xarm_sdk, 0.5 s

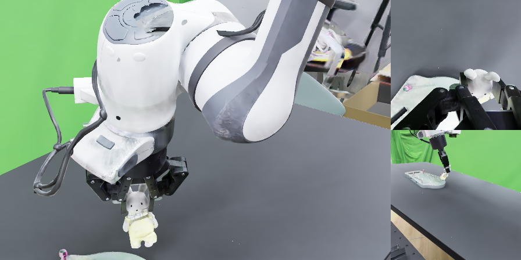R 494 87 109, 35 -25 -90, -60 -80 -1, 32. Camera -41 546 566, 61 -66 -44, -74 -68 0
arm.set_servo_cartesian([494.3, 87.3, 108.9, -179.2, -25.2, -37.4])
arm.set_gripper_position(325)

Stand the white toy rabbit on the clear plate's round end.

arm.set_servo_cartesian([478.3, 130.3, 115.2, -177.2, -39.4, -18.1])
arm.set_gripper_position(3)
